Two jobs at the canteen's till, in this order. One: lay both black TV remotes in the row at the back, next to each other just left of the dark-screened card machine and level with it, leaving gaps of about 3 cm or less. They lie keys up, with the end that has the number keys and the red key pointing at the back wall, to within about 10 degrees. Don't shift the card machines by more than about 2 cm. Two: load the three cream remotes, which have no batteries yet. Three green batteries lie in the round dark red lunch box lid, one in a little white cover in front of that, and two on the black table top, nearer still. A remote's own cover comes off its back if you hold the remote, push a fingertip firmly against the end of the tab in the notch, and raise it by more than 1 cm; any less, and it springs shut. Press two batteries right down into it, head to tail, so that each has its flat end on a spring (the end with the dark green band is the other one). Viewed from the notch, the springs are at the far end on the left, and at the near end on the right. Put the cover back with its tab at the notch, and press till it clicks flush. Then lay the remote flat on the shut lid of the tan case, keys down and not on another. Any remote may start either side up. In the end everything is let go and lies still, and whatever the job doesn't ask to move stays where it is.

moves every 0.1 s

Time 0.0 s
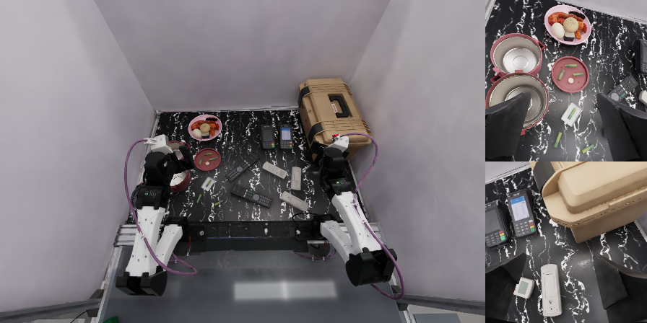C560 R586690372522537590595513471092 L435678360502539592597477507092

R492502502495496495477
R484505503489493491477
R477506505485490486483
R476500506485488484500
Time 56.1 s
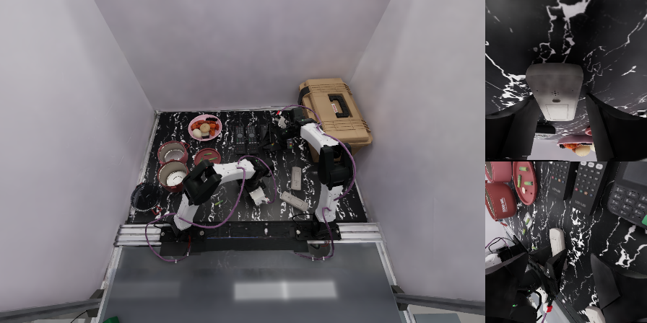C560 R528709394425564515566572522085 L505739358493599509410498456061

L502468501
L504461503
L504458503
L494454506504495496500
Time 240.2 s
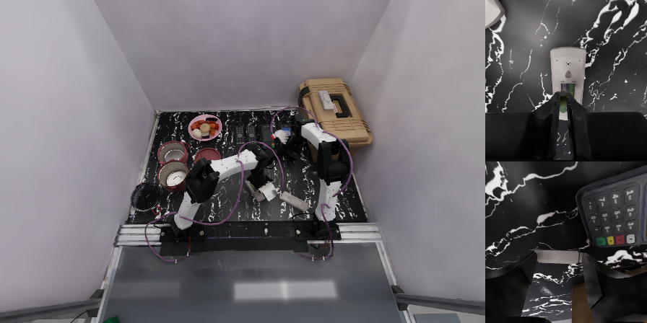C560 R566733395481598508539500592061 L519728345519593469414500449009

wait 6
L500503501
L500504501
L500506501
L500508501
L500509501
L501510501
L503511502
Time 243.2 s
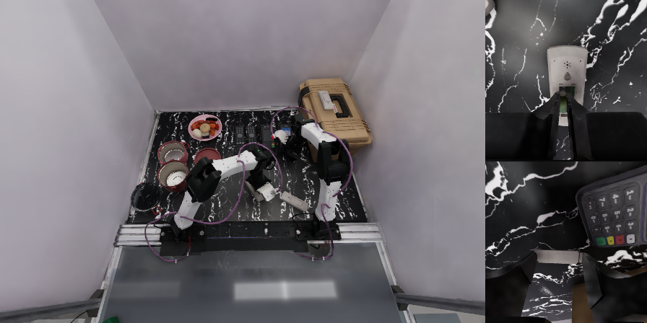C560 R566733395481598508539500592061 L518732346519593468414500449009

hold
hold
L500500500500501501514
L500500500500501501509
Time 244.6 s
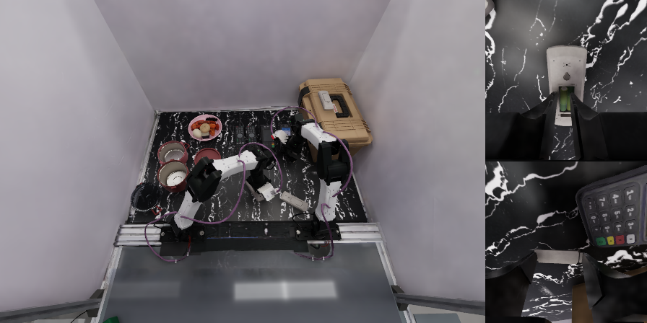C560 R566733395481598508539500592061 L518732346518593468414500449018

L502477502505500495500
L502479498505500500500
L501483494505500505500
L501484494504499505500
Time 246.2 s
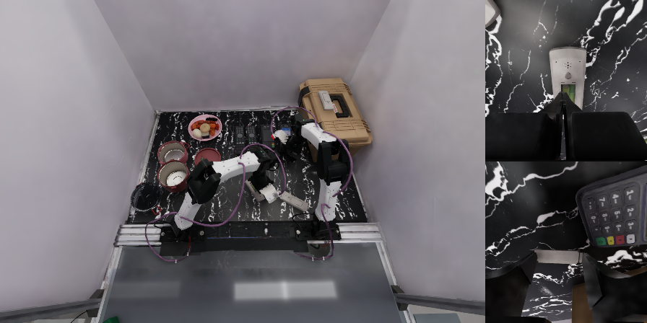C560 R566733395481598508539500592061 L520729345515595473413500451000

L498503499
L498502499
hold
hold
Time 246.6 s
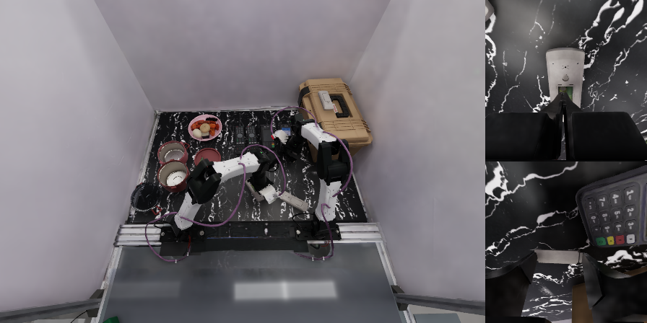C560 R566733395481598508539500592061 L519730345514595473414498450000

L501497500
L501497500
L500497500
L500497500
L500497500
L500497500
L500497500
L500497500
L500497500
L500497500
L500497500
hold
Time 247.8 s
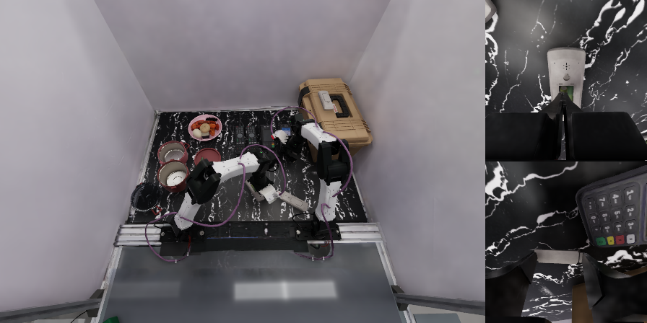C560 R566733395481598508539500592061 L519730345515595473414499449000

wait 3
L500503500
L500506500
L500509501
L500511501
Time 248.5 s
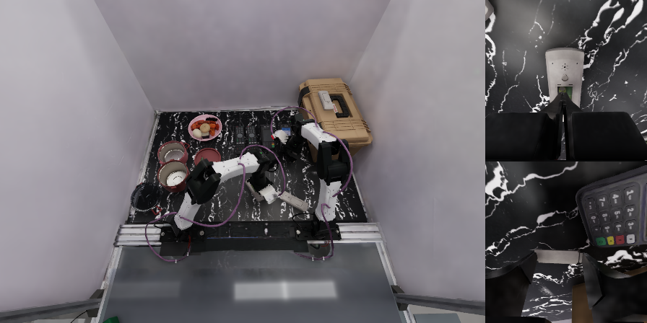C560 R566733395481598508539500592061 L518730344515595473414499449000

L502509502
L502507502
L503505503
L502505502
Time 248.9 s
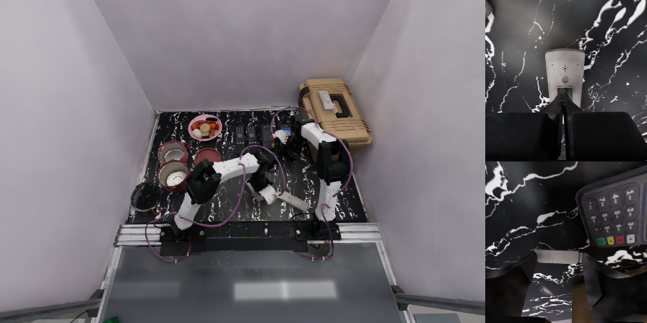C560 R566733395481598508539500592061 L519731344515595473414499449000

L499511502500501501500
L497518502500501503500
L495524503500501505500
L492530502500501506500
L490534502500501508500
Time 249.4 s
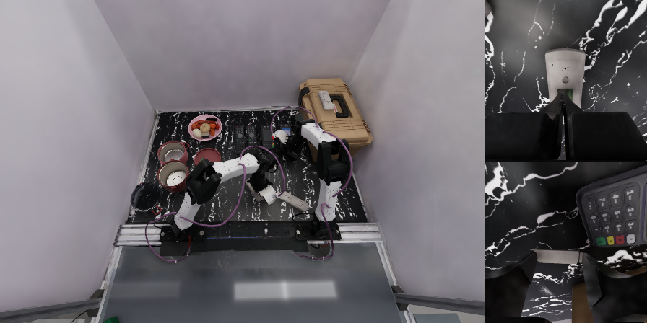C560 R566733395481598508539500592061 L519732345515595474414500449000

L489537502500501509500
L488540502499501510500
L488540502499501510500
L488542502499501510500
L487545502499502511500
L486547502499502512500
L485550502499502512500
L484551502498502513500
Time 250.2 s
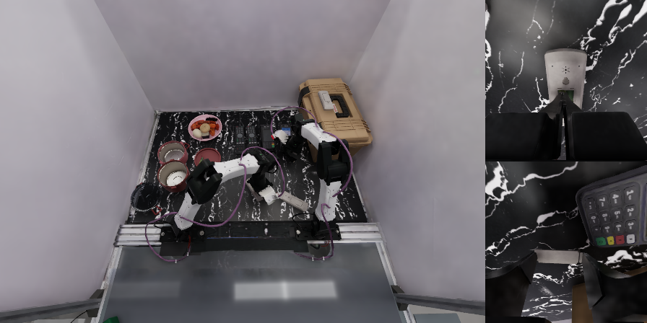C560 R566733395481598508539500592061 L519733345514596475414500449000

L485547501498501512500
L485547500498501512500
L485547500498501512500
L485547500498501512500
L485547500498501512500
L485547500498501512500
L485547500498501512500
L485547500498501512500
L488532500498501509500
L492518500499501506500
L492516500499501506500
L496502500499500504500
L500487501500500501500
L501485501500500500500
L501478501
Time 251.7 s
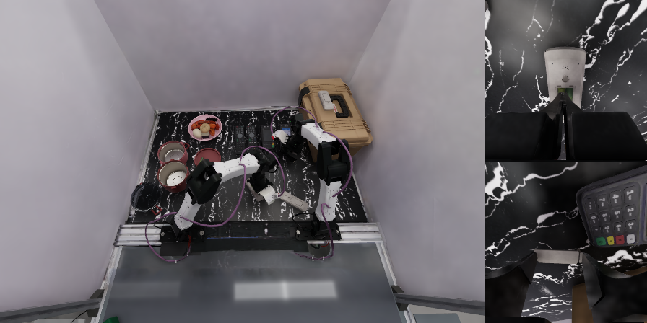C560 R566733395481598508539500592061 L518732345514596475414499450000

L501473501
L501476501
L501481500
L488479503501495502500
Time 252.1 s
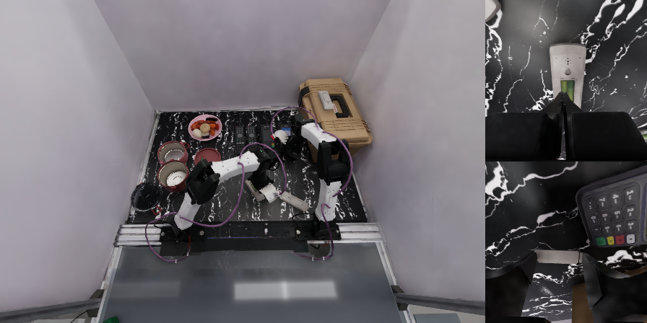C560 R566733395481598508539500592061 L519727345514596475414499450000

L476474507501490505500
L469469510502487506500
L460471514502484507500
L455478515502483508500
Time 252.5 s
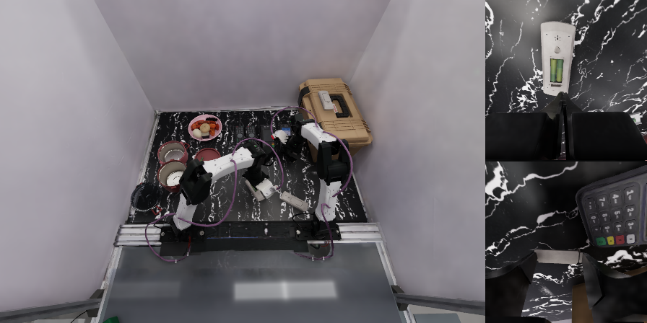C560 R566733395481598508539500592061 L511719349513597479419498441000

L453484515501483509500
R500496500 L449492513501483510500
R500492500 L448496512500483510500
R500488500 L448498511501483510500
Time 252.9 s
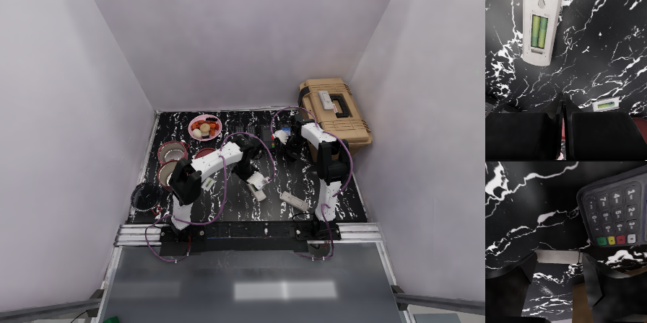C560 R566733394481598508539500592061 L497716354510598483430495429000

R500484501 L449497513501483509500
R500480503 L450498513502483508500
R500479502 L451499513502484508500
R491474494501495499500 L451502513502484508500
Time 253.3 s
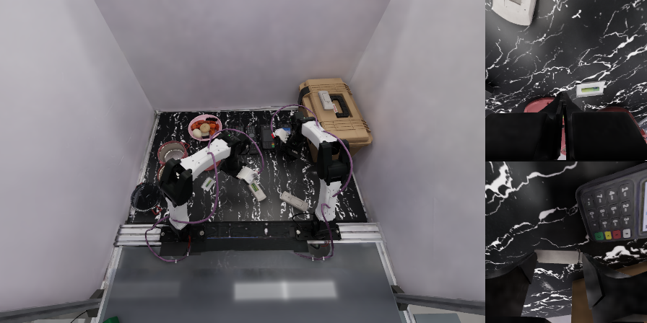C560 R566730394481598507539501592061 L483715358506599487443493418000

R483469485500490499500 L452503514502484508500
R477464480501486499500 L453504514502484507500
R469464476502482499500 L454506515503484507500
R467469473502481499500 L455507516504484506500
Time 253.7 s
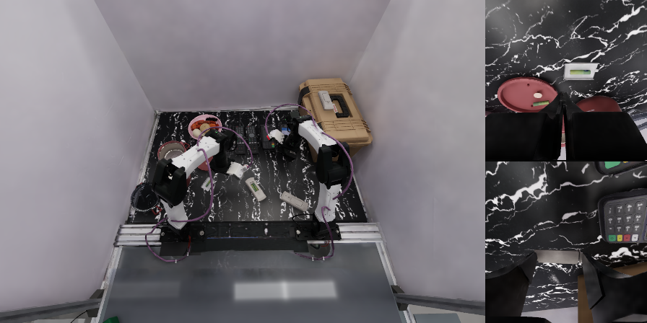C560 R558723389481598504528501596061 L468716361502599489458490410000

R467476471501481498500 L456508517505484506500
R468484468500482498500 L459514517506484505500
R470490465498482497500 L462520517506484505500
R472493464498483497500 L465525516506484505500
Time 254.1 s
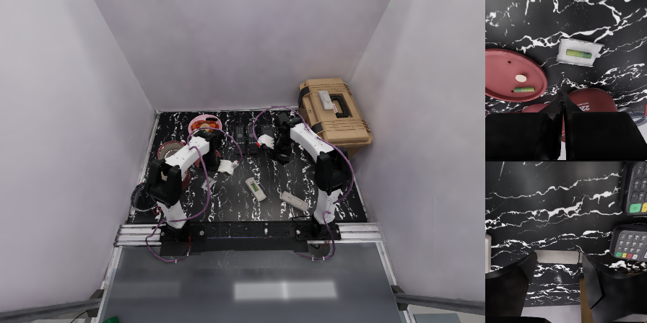C560 R546718380480598501510501600061 L455721365498600492473492404000

R472494465498483497500 L477518514505473504500
R471495465499483498500 L488510512505461504500
R471495466499482498500 L497504510504452503500
R471497466499482499500 L500504508502446503500
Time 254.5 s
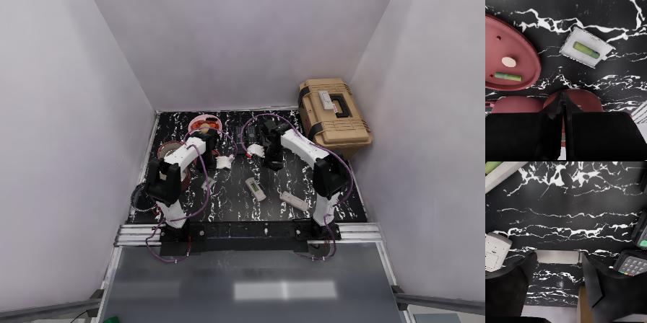C560 R535717370482598497492502600061 L450723366497600495505495400000

R471498467499483499500 L500504508502442503500
R472500467499483499500 L500503508501441503500
R471501467499483500500 L500503506501440502500
R470503467499483500500 L501503506501440502500
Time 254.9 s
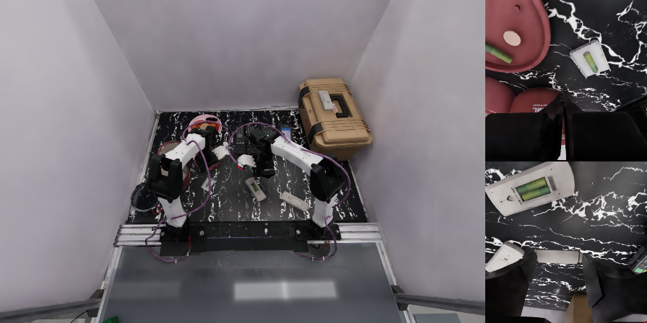C560 R526717362483598493476503597061 L450723366498600495549497413000

R470504467499483501500 L501503505500440502500
R472510471499483501500 L502503505500456502500
R476515476499485502500 L502503506500472502500
R480518482499487502500 L501503505499485502500
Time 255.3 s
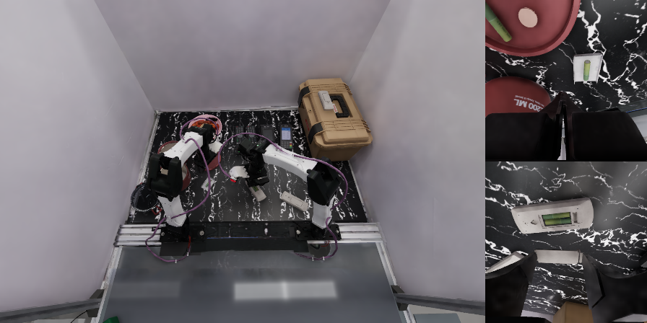C560 R517719352485598490460503592061 L450723366499600495582498443000

R483518487498489502500 L501503506499492501500
R484517489498490502500 L500503506499495501500
R489515492498493501500 L499503506499497501500
R494517494498495500500 L499503505
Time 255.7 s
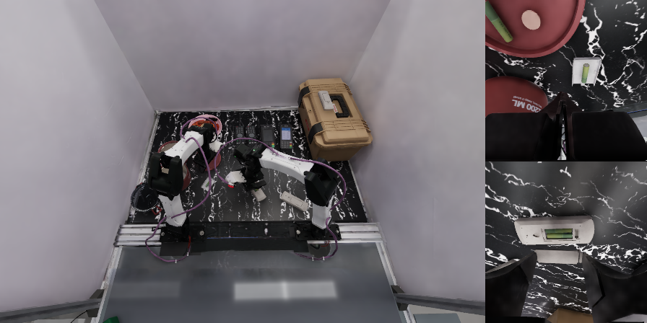C560 R513722349483598489452502588061 L451724367499600495586498448000

R497518496498497500500 L498502503
R498519497498498500500 L498501501
R498520497498498499500
R498520498498498499500
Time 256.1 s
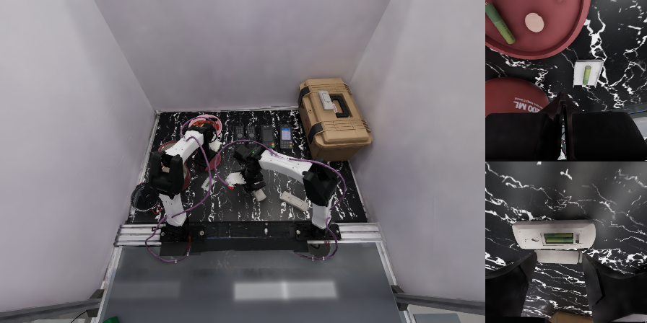C560 R512724349483598489452502588061 L450724368499600494586498449000

R498519498498498499500
R499517497498498499500
R499514497498498500500
R499511497498498500500
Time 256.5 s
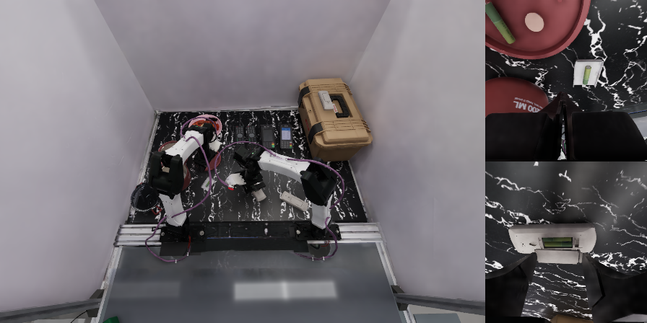C560 R512727349483598489452502588061 L450724367499600494586498449000

R499510497498498500500
R499509497498498499500
R499509496498498499500
R500508496498498499500
